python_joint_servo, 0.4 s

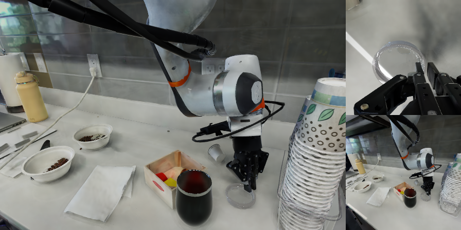R joints -24 32 3 -115 -24 141 116, 535 -251 28, -13 -20 -97, 87 -50 -1, 10. Camera 68 -319 441, 76 51 -41, 54 -84 -4
arm.servo_j([-0.424, 0.553, 0.049, -2.000, -0.414, 2.465, 2.026])
arm.gripper.move(0.010)

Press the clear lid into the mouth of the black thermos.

arm.servo_j([-0.452, 0.457, 0.081, -2.025, -0.362, 2.380, 1.954])
arm.gripper.move(0.000)
